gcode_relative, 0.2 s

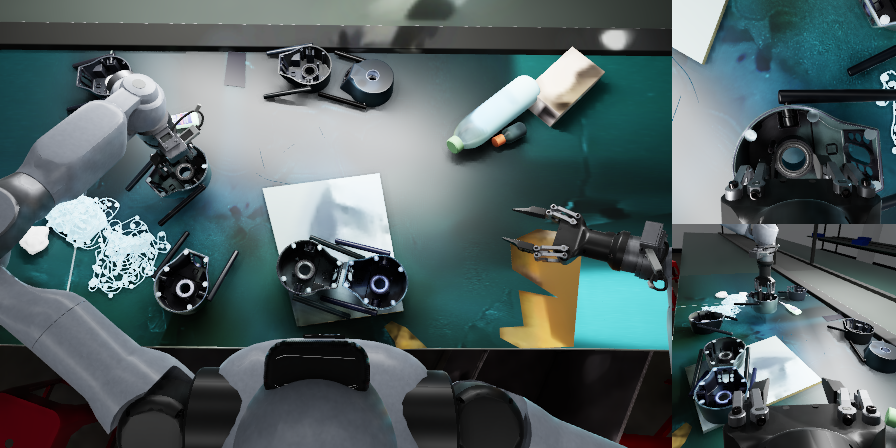R 335 -350 274, 39 82 -42, 92 -39 8, 60. L 523 338 86, -1 0 -100, -64 77 1, 43. Camera 43 -13 1156, 31 0 -95, 1 -100 1

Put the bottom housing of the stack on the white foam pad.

T1 G91 G1 X0.0 Y0.0 Z0.0 A0.0 B0.0 C0.0 S60.4
T2 G91 G1 X-4.8 Y-24.7 Z14.3 A0.1 B0.1 C6.2 S0.0
